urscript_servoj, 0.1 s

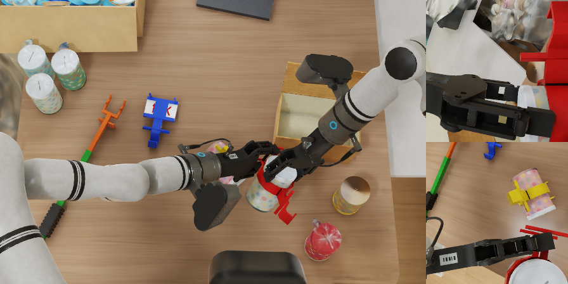R joints 65 78 -114 -61 109 97 21, 311 -74 264, -28 48 -83, 18 -83 -53, 58. L joints -70 -67 172 107 28 -11 -39, 354 -45 226, 31 -75 -59, -44 43 -78, 41. Camera -6 51 1324, 34 0 -94, 1 -100 0
servoj([1.1265, 1.3698, -1.9907, -1.0602, 1.8996, 1.6949, 0.3683]) # right
rq_move(16) # right
servoj([-1.2218, -1.1684, 3.0062, 1.8727, 0.4957, -0.1872, -0.6808]) # left
rq_move(87) # left

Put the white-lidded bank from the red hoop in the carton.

servoj([1.1750, 1.3434, -1.9771, -0.9657, 1.9067, 1.7353, 0.3268]) # right
rq_move(89) # right
servoj([-1.2132, -1.1700, 2.9972, 1.8692, 0.5032, -0.1743, -0.6790]) # left
rq_move(255) # left
